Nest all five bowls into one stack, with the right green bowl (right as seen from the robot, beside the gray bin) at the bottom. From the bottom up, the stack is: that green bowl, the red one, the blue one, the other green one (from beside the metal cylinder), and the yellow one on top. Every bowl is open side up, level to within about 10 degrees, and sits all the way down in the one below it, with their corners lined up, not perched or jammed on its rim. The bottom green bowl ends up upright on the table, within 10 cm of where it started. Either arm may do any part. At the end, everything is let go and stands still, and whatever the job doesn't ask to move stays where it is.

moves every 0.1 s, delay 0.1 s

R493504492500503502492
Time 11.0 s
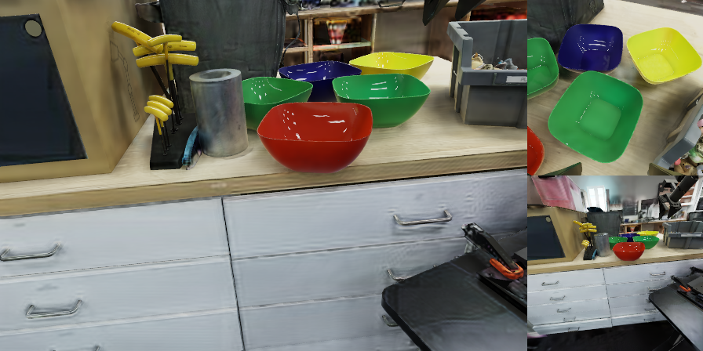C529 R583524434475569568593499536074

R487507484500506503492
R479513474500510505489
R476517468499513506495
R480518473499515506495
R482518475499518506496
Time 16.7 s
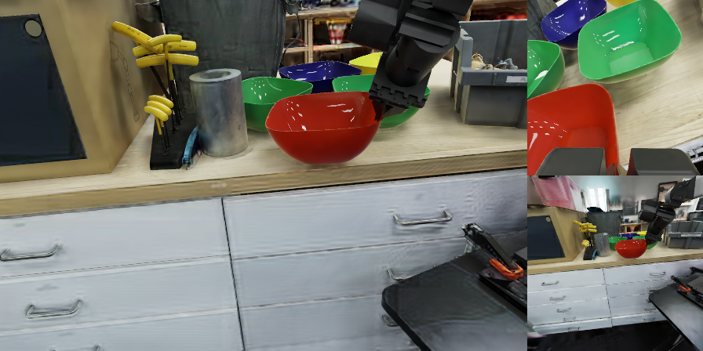C529 R550551401498561579592531477000

R522438523503489510499
R518438528503489511499
R512445531503489511499
R509451530504490510499
R505459527504489509499
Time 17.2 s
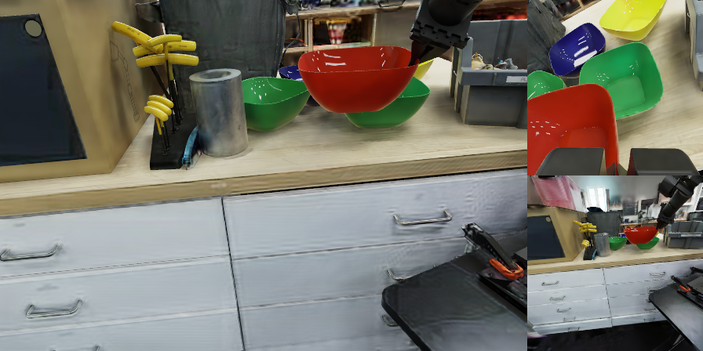C529 R564535414494562579592534480000

R504466529504490509499
R505468532505491509499
R505469534505492509499
R503473536506492508499
R502477539506493507499
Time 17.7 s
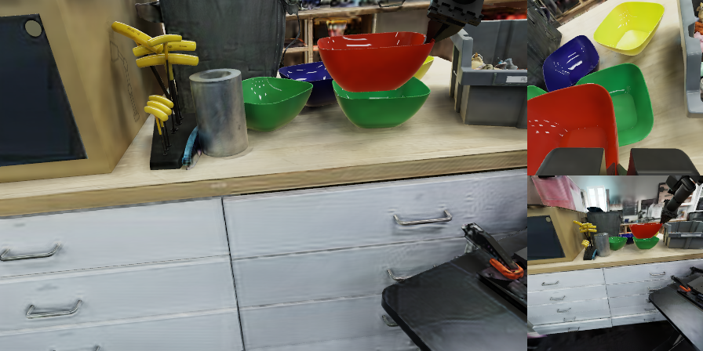C529 R573532425492564576592534481000

R503480539506493507499
R504483540507493506499
R503484539508494506499
R501484537509494506499
R496482530509494506499
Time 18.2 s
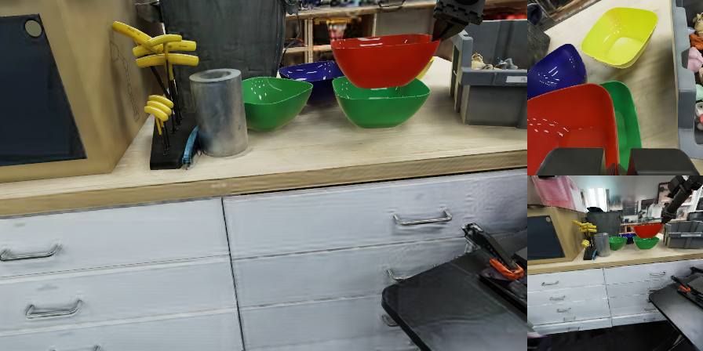C529 R582536440493567574593532480000

R495481526510494506499
R495480524510495505499
R495480523510496505499
R495482522510497505499
R494482519509497505499
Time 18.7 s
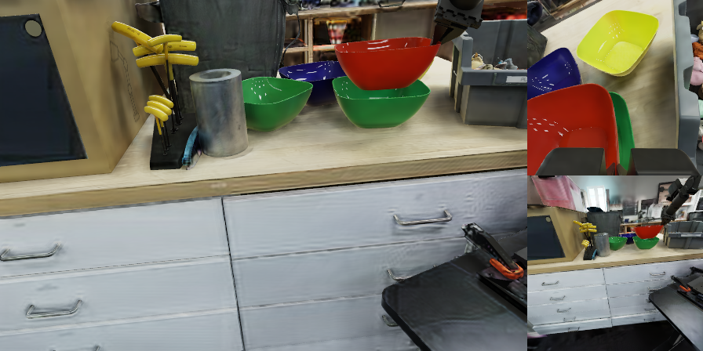C529 R585538446492567574593531482000

R494481517509497505499
R494482517509497505499
R495483517508497505499
R495483517508498505499
R494483514508498505499
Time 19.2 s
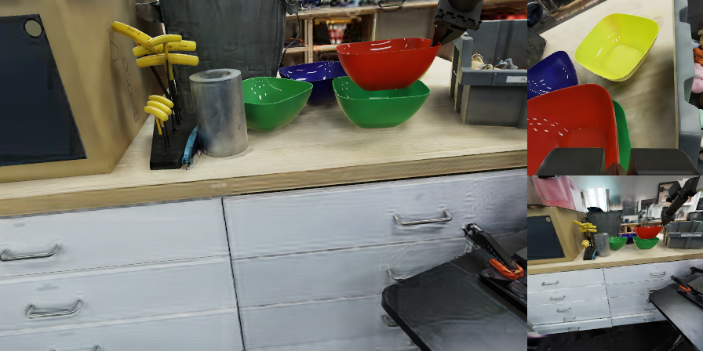C529 R586539449492567574594531483000

R492481512508498505499
R491479510509498505499
R491479509508498505500
R491480509508498505499
R491480509508498505499
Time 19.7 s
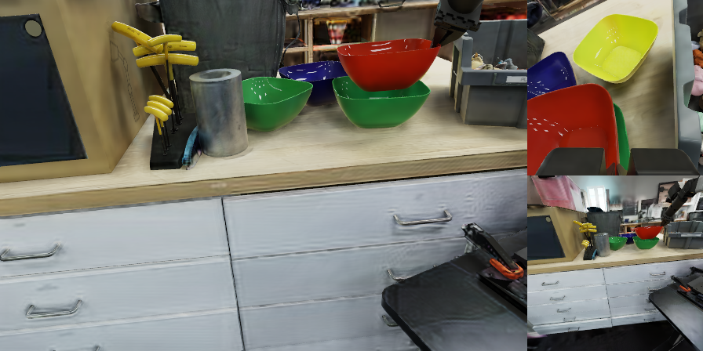C529 R586539450491566575594531483000

R492481508508498505499
R494483506506499504499
R496487503504499503499
R498490501503500502499
R499496499
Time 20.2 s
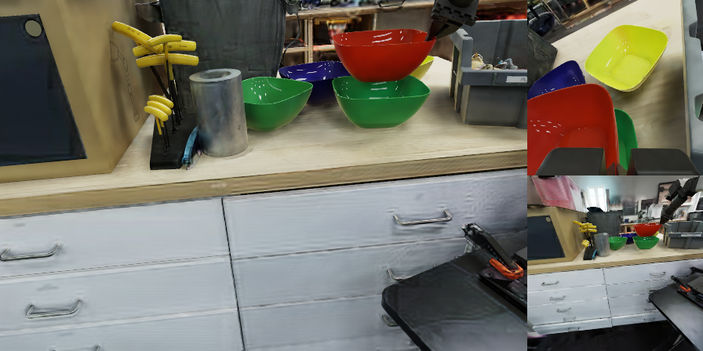C529 R584535453487560579593536488000

R500499498
R501500497
R502500497
R502500498
R501501498
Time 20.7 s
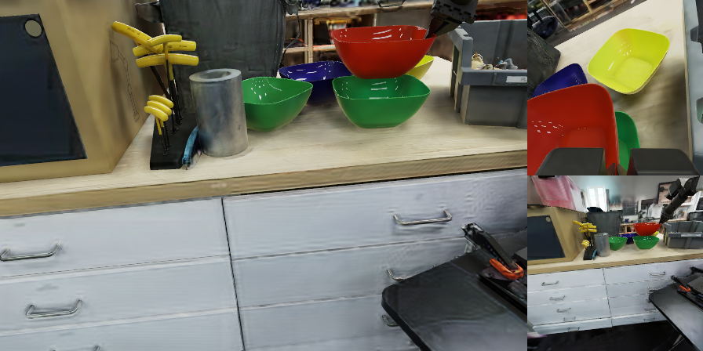C529 R584534453487560579592536488000

R501503498
R501504499
R501504499
R501504499
R500517498498499499499
R500529498497499499499
R499539498497498498499
R497536501498498499499
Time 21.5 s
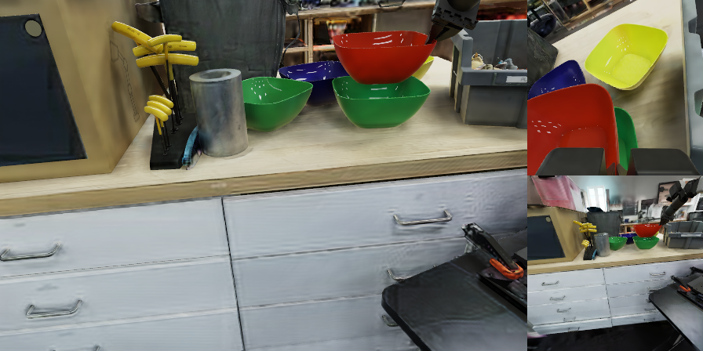C529 R585541451488563577593535486000

R496527504
R496512506503498500499
R496507507504498501499
R497506507504498501499
R497509505503498500499
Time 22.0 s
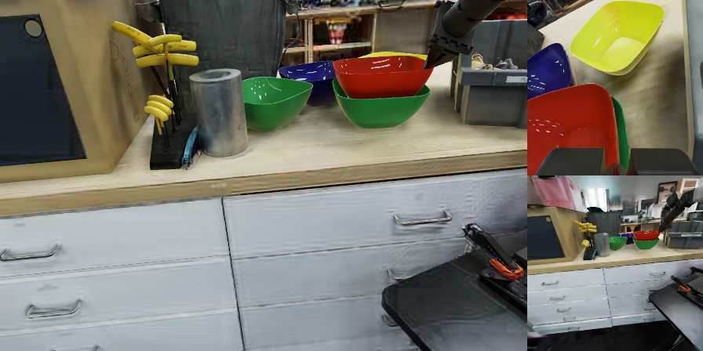C529 R585550451488564576593534486000

R497510503
R497508503
R498508503
R498509503
R498509503
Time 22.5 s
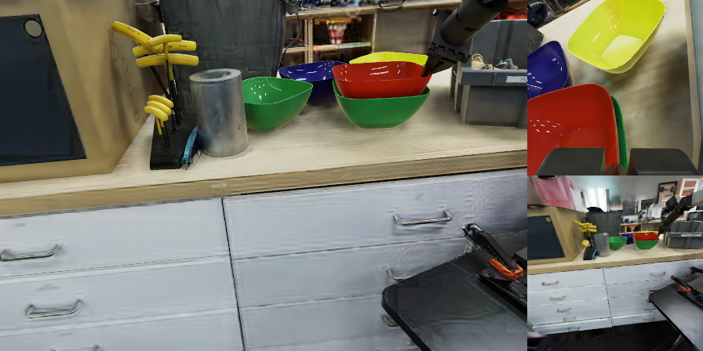C529 R585554451488564576593534486000

R498505503
R498502503
R498501503
R498501502
R498502501
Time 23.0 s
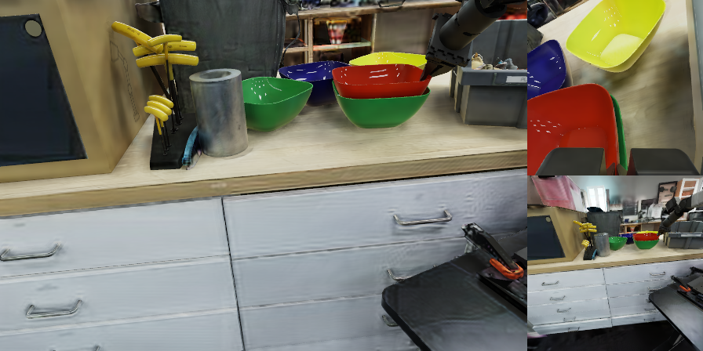C529 R585555452488563577593535486000

R499502501
R499502501
hold
hold
hold
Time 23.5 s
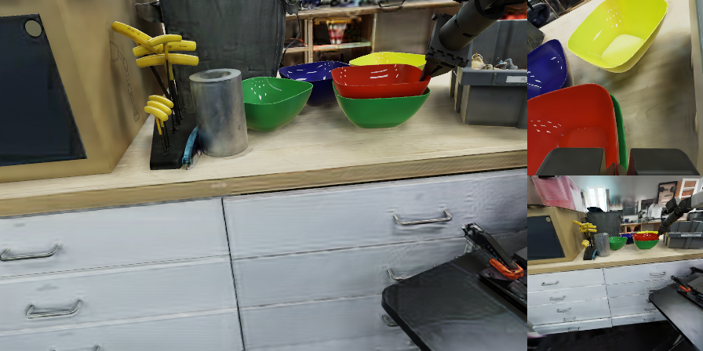C529 R584555452487562577593535488000

hold
R500502500
R500502499
hold
hold
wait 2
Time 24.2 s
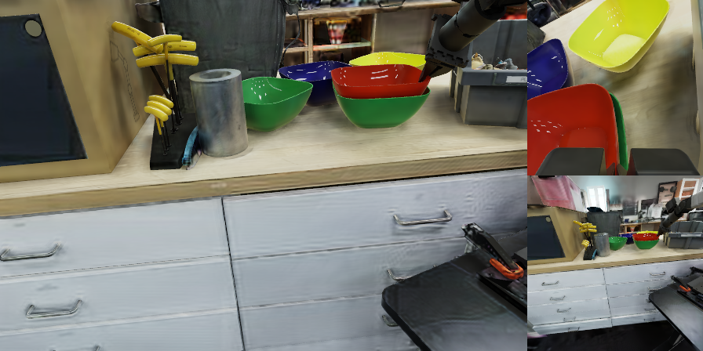C529 R584555452487563577593535488000

R500500500500500500514
R500500500500500500515
R500500500500500500514
hold
R501502499
R501502499
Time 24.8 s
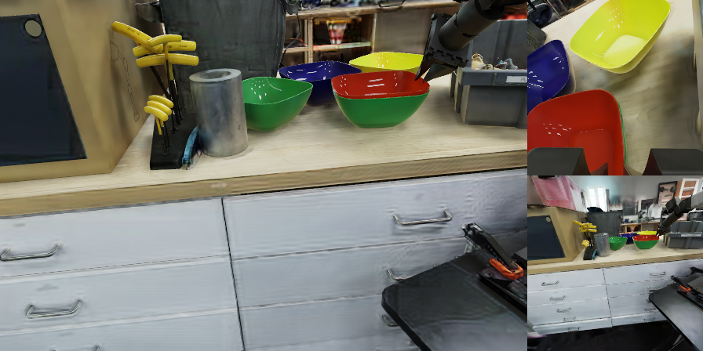C529 R584555452486562577593535488016

R501502499
hold
R503494495
R506487491
R506478489
R505470489501498499500
R498471506503496498500
R491478521503494497500
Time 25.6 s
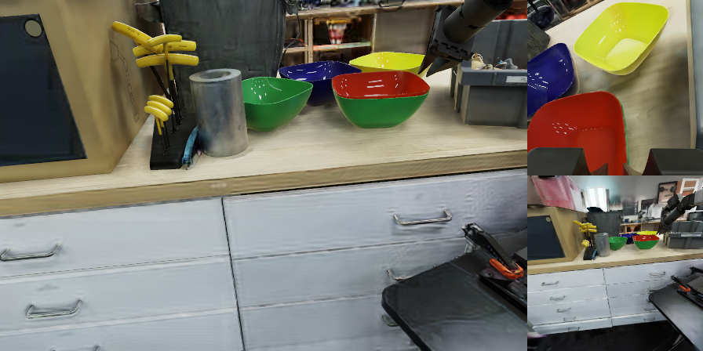C529 R584548451485560579593536490016

R490490524502495496500
R487502530500494496500
R485507533500494496500
R483502539502494496500
R480498543505494497506
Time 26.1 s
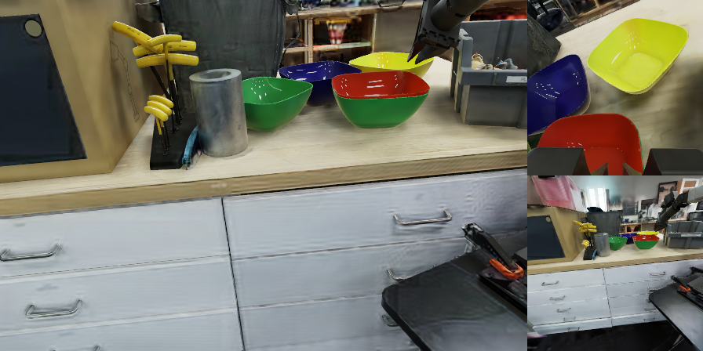C529 R580547462483559579594533496016

R479497543506494497506
R478497542506493498505
R476500542505493498500
R476502540505493498500
R478504536504494498500
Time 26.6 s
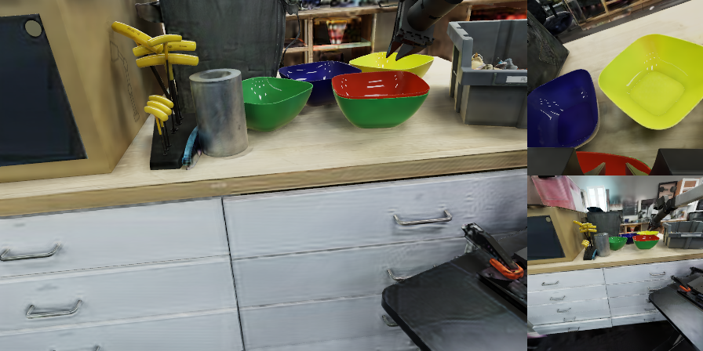C529 R574547479480554581595531503022

R482504527503494498500
R484504522503495498500
R486503520503496498500
R486503519503496498500
R487504517502496499500
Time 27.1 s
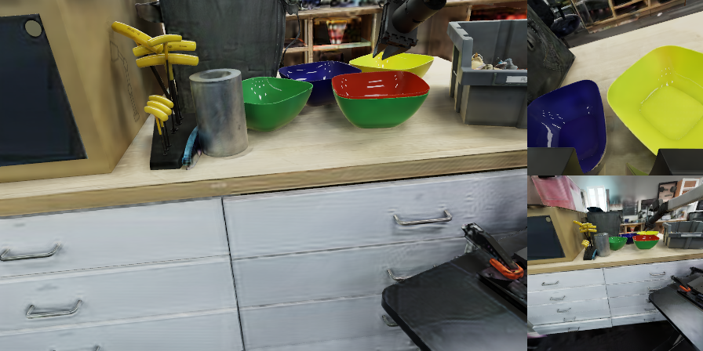C529 R569548488477551583595530508022

R488505514501496499500
R489505512501497499500
R490504512501497499500
R490505511501497498500
R490505511501497498500
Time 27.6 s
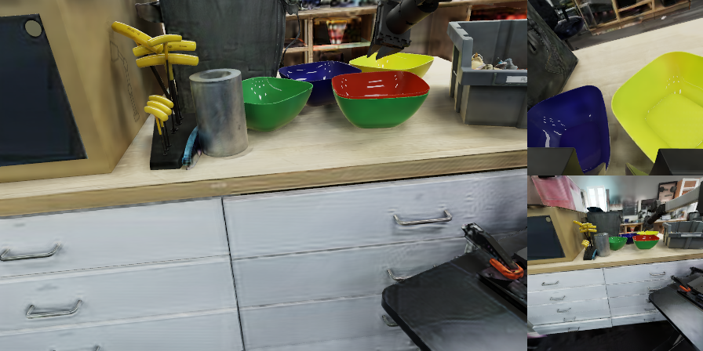C529 R568549492476550583595529510022

R491505509500497498500
R492505506
R493505504
R494505502
R493506502
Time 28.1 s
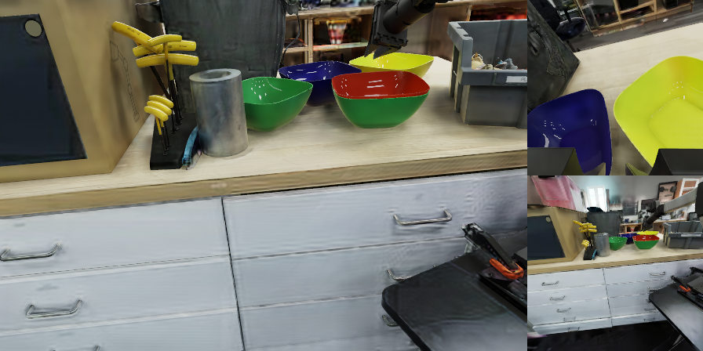C529 R567549493475549583595529511022

R494506502
R495506501
R497506499
R499504499
R501502499
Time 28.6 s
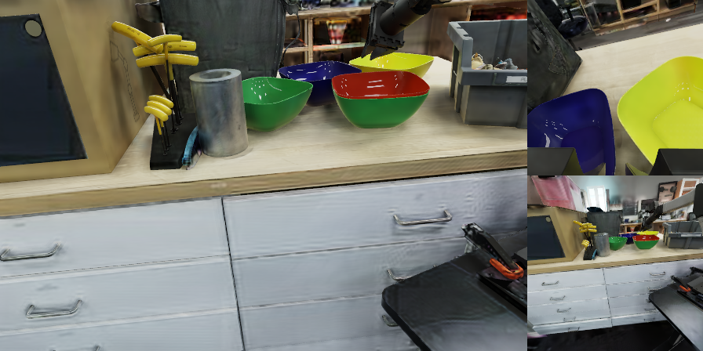C529 R565550494474550583595528513022

R501502499
hold
R501502499
hold
hold
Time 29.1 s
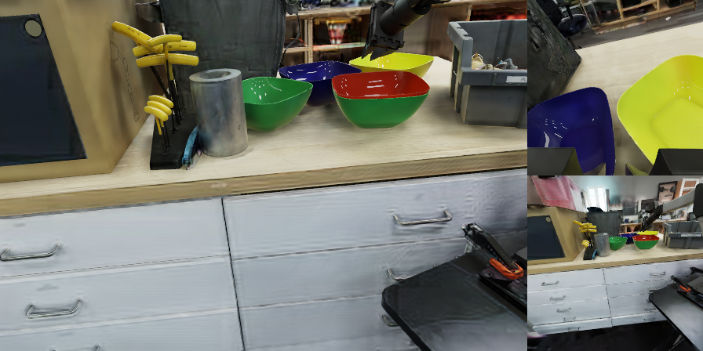C529 R565550494474550582595528513022

hold
R496510505
R493518509
R493520511
R492517512
R492509513503500502500
R493501513504500503500
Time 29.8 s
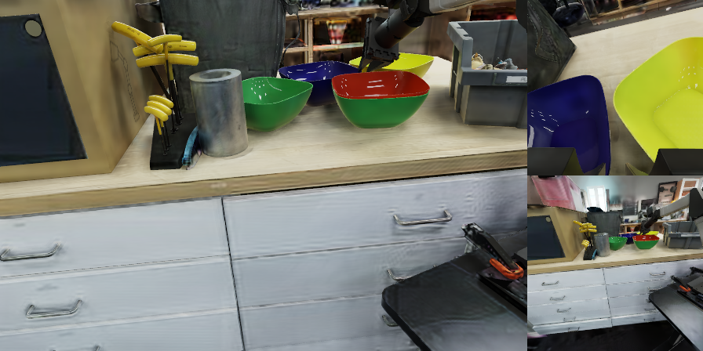C529 R563559495474554580596527512022

R493499513505501503500
R494500511504501502500
R494501510503501502500
R494502510503501502500
R495502510503501502500
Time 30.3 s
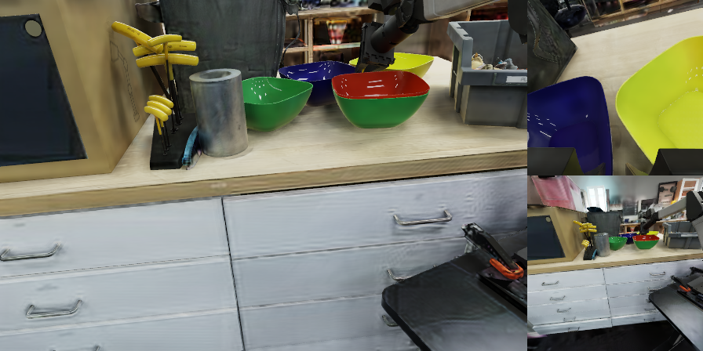C529 R562562498473553581595527513022

R496502509503501502500
R497500508
R497499506
R498499505
R498498504
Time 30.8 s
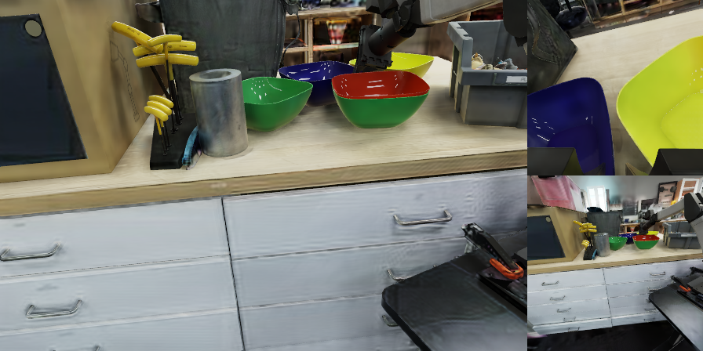C529 R561563499473552581595528514022

R499498504
R499498504
R499499504
R499498503
R499498502
R500497501
R500497501
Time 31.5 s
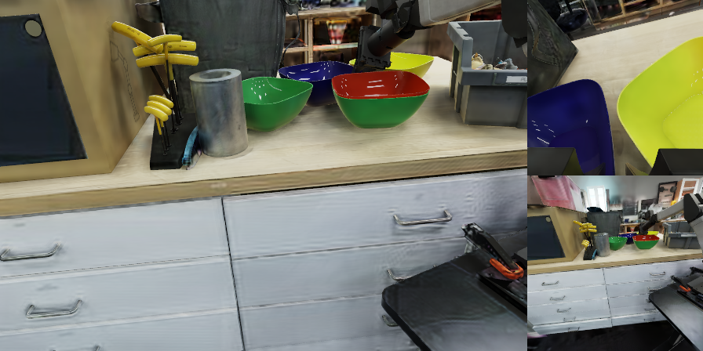C529 R560563500473551582595529514022

R500498500
hold
hold
R500499500500500499478
R500499500500500499478
R500499500500500499490
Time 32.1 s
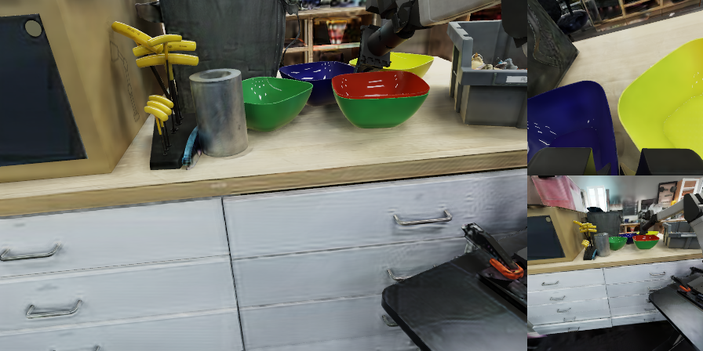C529 R560562501473550582595529513004

R501502499
R502502499
R502502499
R502496498499501501496
R503490498498503503496
R504483497498504506496
R505476496498506508496
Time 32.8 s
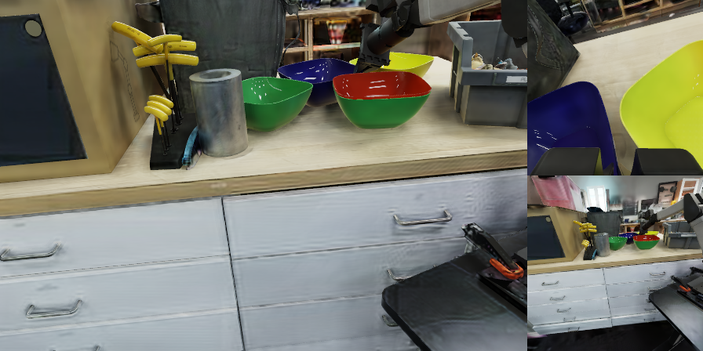C529 R560560501473550582594531513003

R507469494499507510497
R507460492500508511497
R508445490502510513497
R509429489505512514497
R513414484508514514497
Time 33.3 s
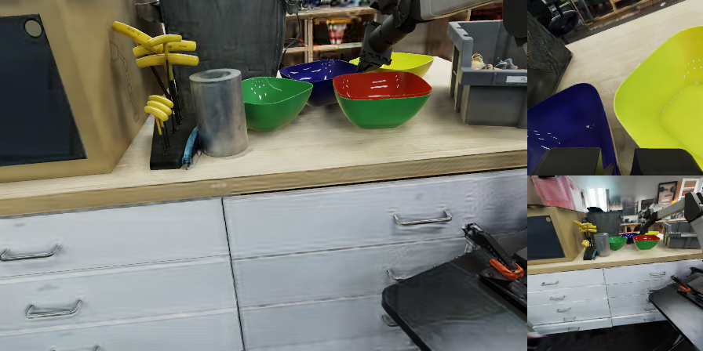C529 R561559498477554581593537502003

R511422487509511512497
R513421483510512512497
R516429471508513509497
R521435456506515507497
R521447447505513504497
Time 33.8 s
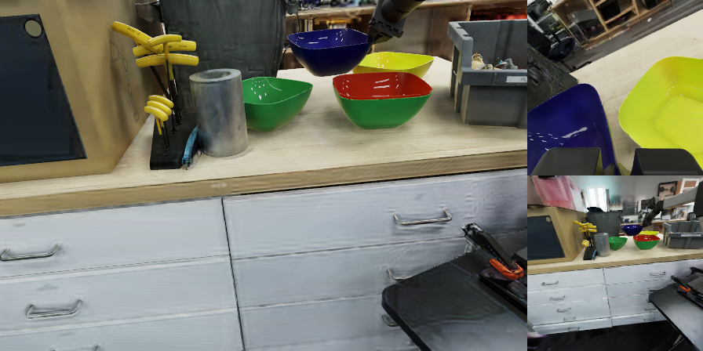C529 R567538492486547587590543491003

R520460446505510503497
R520472451504508503497
R515484469502507503497
R515490470502506502497
R515492466503506502497
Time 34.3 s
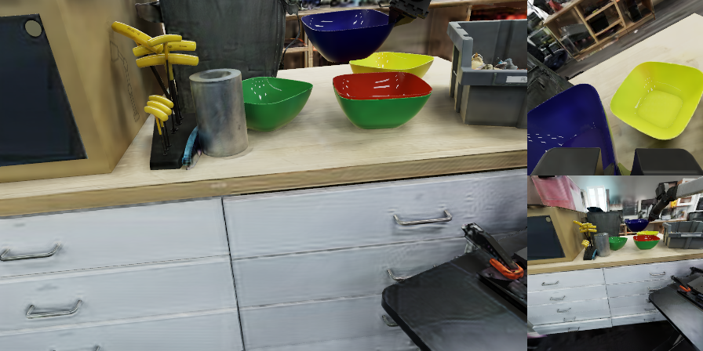C529 R573529475493546589589542485003

R517492456503505502497
R512482468506504504497
R512480469507505505497
R513486468506505504497
R514495464504505503497
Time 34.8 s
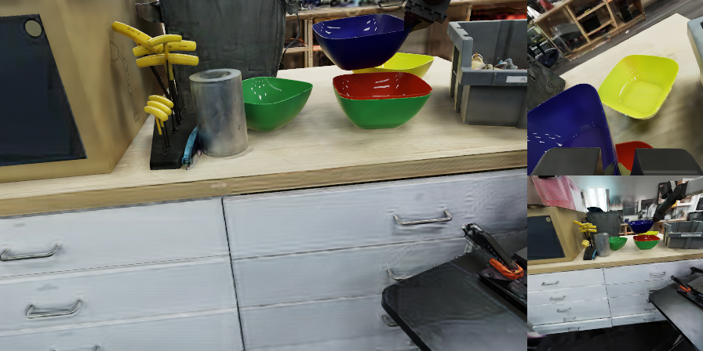C529 R578532461498547588590539481003

R511493471505504503497
R510493476505504504497
R509494480504504504497
R508496482503504503497
R507495484503504503497
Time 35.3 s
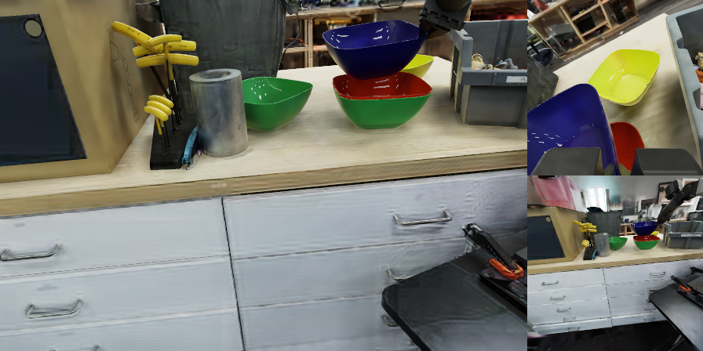C529 R581534452501547588591537479003

R506495486503503504497
R506495487503503504497
R505495488503503504497
R505495488503503504497
R504495488503503504497
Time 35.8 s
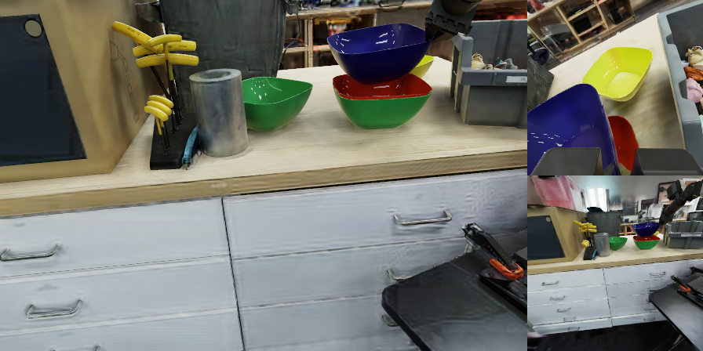C529 R583535448503548588591536478003

R505495489503503504497
R503494492503502504497
R503493494504502504497
R502492496504502504497
R502492496504502504497
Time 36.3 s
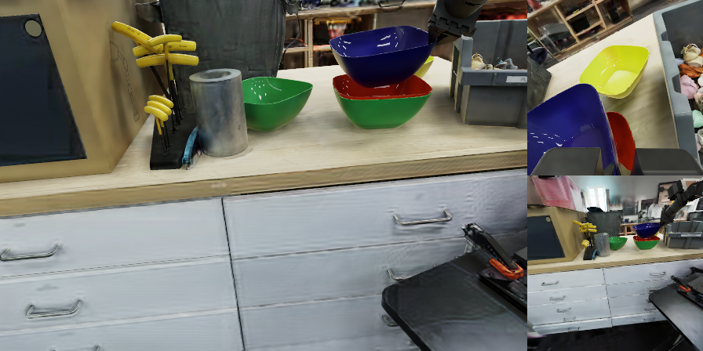C529 R584536446504548587591535477003

R501491497504502505497
R501490497504501505497
R500491498504501504497
R499492500503501503497
R498496502502501502497
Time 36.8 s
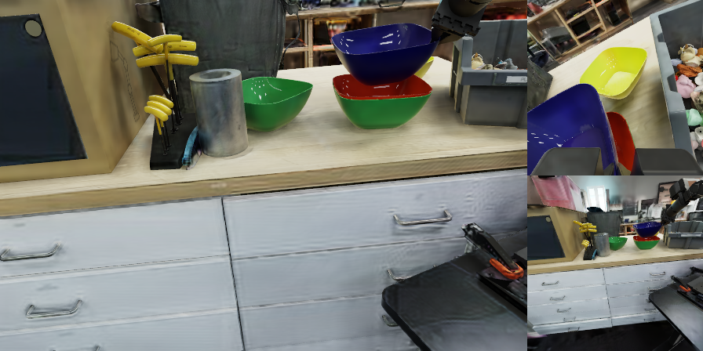C529 R584534445504546589590538476003

R498498502
R499499502
hold
hold
hold
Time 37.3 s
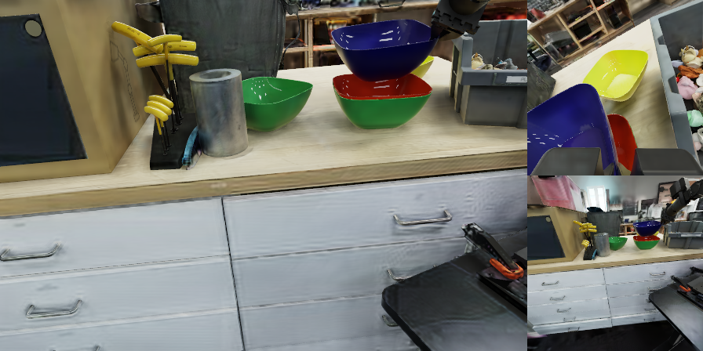C529 R584533445504545589589539476003

hold
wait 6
R499513500497502501497
R498525499495504503497
R498534498494505504497
R497535498494505504497
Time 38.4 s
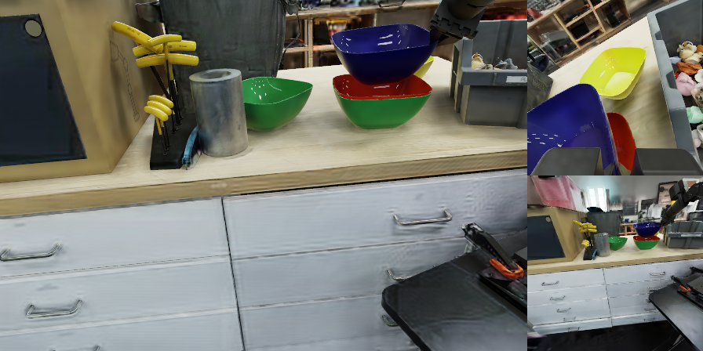C529 R584539445506548587588539473003

R497527499497505504497
R497513501500504504497
R497508502501503504497
R498506503502502503497
R498508503501502503497
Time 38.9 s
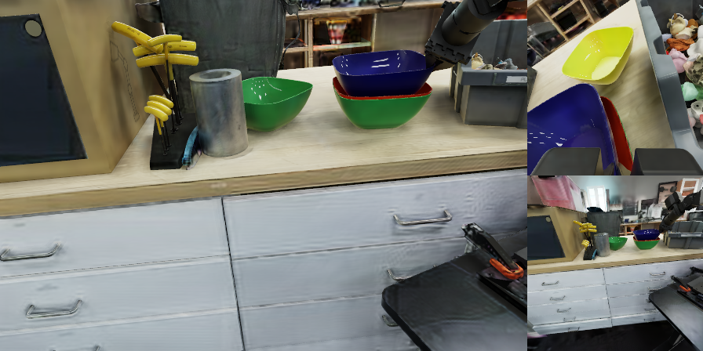C529 R584548444508552585586540467003

R499508502
R499507502
R499506502
R499507502
R499507502
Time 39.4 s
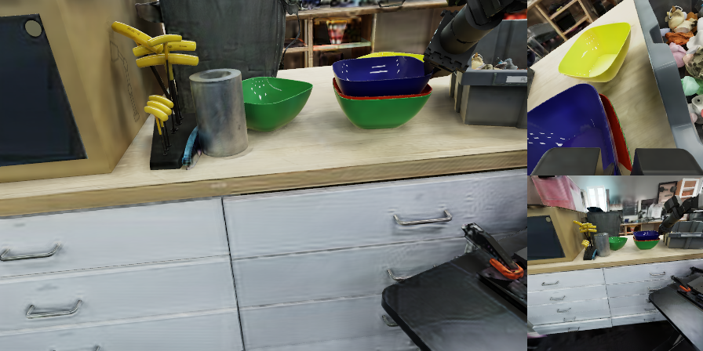C529 R584552444508553585585541467003

R499504502
R499501502
R499499502
hold
hold
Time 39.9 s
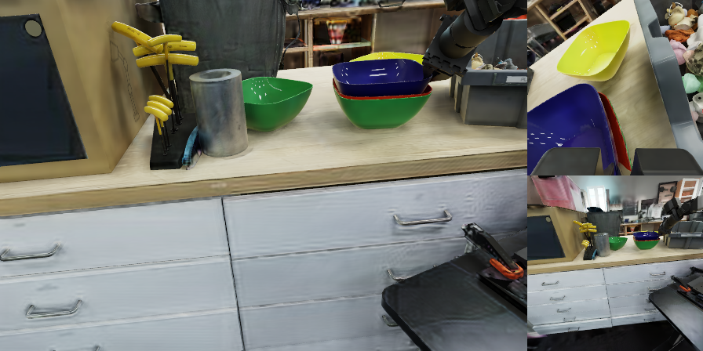C529 R583553444508552585585542467003

hold
hold
hold
R500501500500500500514
R500500499500500500512
R500501499500500499511
